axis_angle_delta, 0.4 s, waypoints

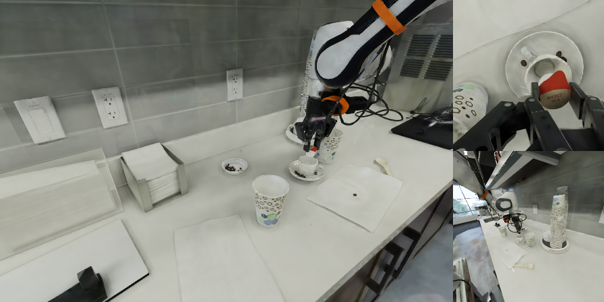R 532 -66 108, 1 0 -100, 37 93 1, 36. Camera 231 544 447, 67 -56 -48, -66 -75 -3

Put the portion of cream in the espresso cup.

position: 0.4 0.1 -0.3; rotation: -0.10 0.82 -0.57 1.3; gripper: 3.6
